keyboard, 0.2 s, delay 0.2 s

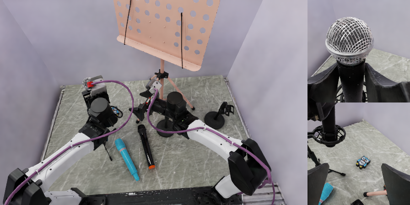R -86 626 442, -89 0 46, 46 0 89, 87. L -274 583 460, -54 -3 84, 83 12 54, 38. Camera 924, -2 82 57, 100 2 0

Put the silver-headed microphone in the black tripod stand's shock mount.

L> a1 f5 s1 x38
